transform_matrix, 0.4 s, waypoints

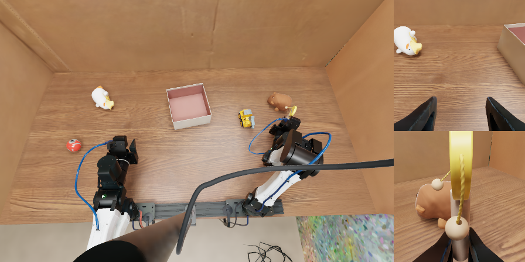R 382 -463 85, 88 -45 -16, -45 -89 -2, 12. L 266 249 157, 92 -1 -39, -1 -100 0, 48. Camera 5 -16 893, 38 -3 -92, -4 -100 1
right matrix: 0.137 -0.455 0.880 0.382 -0.090 -0.890 -0.446 -0.463 0.986 -0.018 -0.163 0.085; gripper: 0.012
left matrix: 0.387 -0.007 0.922 0.266 -0.006 -1.000 -0.005 0.249 0.922 -0.004 -0.387 0.157; gripper: 0.048

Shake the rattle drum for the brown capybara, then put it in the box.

right matrix: 0.298 -0.392 0.870 0.395 -0.069 -0.918 -0.390 -0.396 0.952 0.056 -0.301 0.107; gripper: 0.000
left matrix: 0.384 -0.008 0.923 0.266 -0.002 -1.000 -0.008 0.249 0.923 0.002 -0.384 0.158
